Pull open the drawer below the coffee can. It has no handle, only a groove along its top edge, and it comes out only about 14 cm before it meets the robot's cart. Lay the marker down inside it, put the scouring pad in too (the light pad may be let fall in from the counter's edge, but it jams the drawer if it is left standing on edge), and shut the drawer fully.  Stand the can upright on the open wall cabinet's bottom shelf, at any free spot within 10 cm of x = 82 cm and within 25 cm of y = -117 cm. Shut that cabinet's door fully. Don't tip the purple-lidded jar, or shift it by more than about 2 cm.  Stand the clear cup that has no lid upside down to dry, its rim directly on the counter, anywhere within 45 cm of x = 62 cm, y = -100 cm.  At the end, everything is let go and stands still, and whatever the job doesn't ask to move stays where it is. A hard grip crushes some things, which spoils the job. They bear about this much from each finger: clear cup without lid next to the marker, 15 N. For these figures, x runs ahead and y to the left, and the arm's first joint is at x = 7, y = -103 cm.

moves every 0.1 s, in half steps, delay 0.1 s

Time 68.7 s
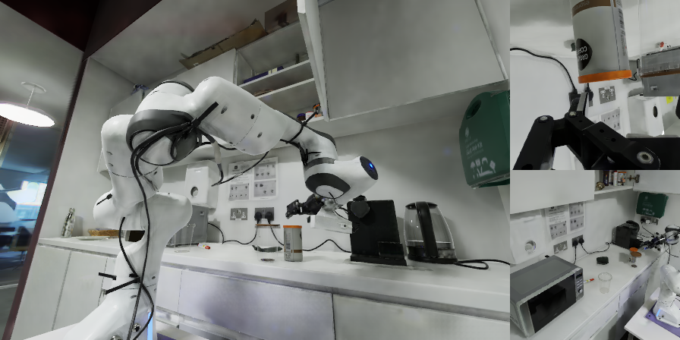C485 R540495449461533586408486464088e457451342

R532520496522482494500
R528516493519484494500
R527516490516486492500
R526518492515488493500
R524518495515488493500
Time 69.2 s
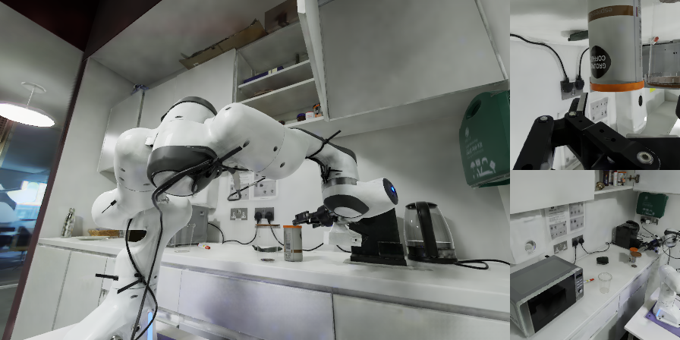C485 R544500450455523586411492455088e467463343

R521518495512488494500
R521518495512488494500
R521518495512490494500
R518516493509490494500
R513512492508492496500
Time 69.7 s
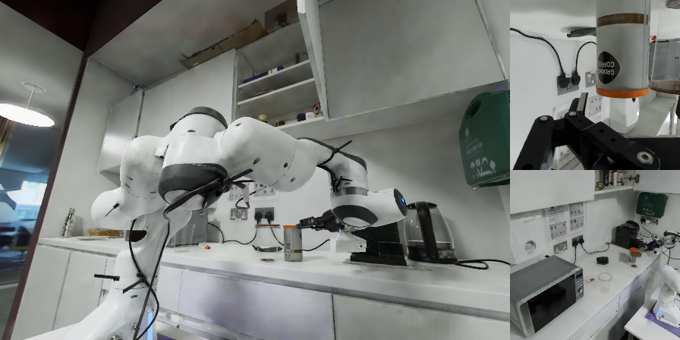C485 R547502451452519585413496451088e471468344

R510508493505494496500
R508506493504494495500
R506506492504496495500
R504506491502496494500
R505504494
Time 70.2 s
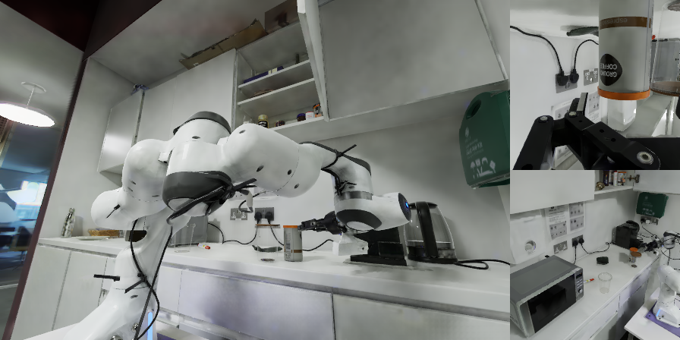C485 R548503450451518585413498450088e473471345

R504502495
R503502500
hold
hold
hold
